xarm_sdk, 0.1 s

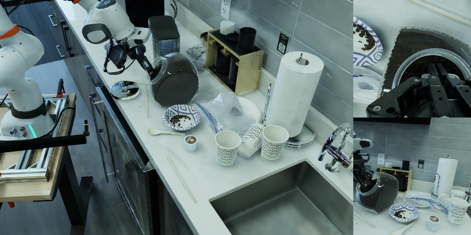R 482 95 136, 43 5 -90, -36 93 -12, 7. Camera 506 -1091 921, 5 76 -65, 100 -6 0
arm.set_servo_cartesian([482.3, 94.7, 135.8, -172.4, 24.4, -155.6])
arm.set_gripper_position(67)

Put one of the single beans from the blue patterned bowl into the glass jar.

arm.set_servo_cartesian([494.9, 102.9, 139.0, -173.1, 25.1, -156.0])
arm.set_gripper_position(0)
